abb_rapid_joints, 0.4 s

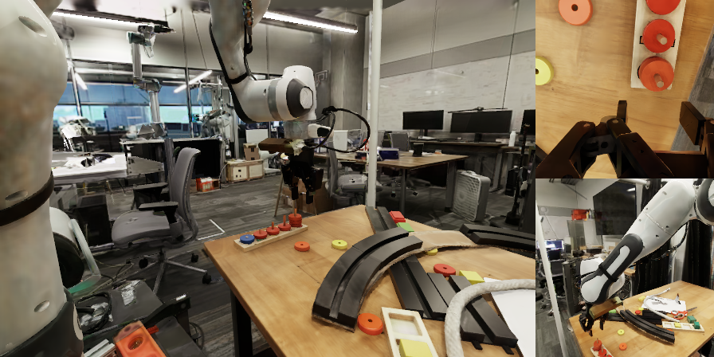R joints 19 26 -1 -112 -1 141 21, 595 196 92, 2 -1 -100, 3 100 -1, 49. Camera 61 -295 305, 63 75 -21, 76 -65 -3
MoveAbsJ [19.2,26.3,-0.7,-112.4,-1.1,141.0,20.9], vmax, fine, tool0;
g_MoveTo 49.3;

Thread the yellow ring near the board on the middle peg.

MoveAbsJ [13.7,21.4,-2.0,-118.8,0.5,141.1,13.5], vmax, fine, tool0;
g_MoveTo 62.0;
